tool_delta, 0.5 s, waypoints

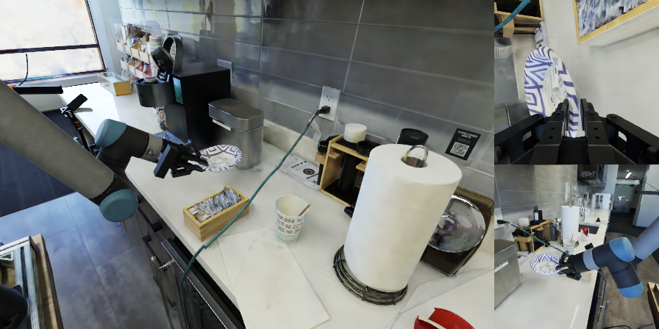R -141 441 690, 72 58 40, -50 82 -28, 14. Camera 552, 1 53 85, 100 -2 0

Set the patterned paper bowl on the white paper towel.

R713519451500511507500
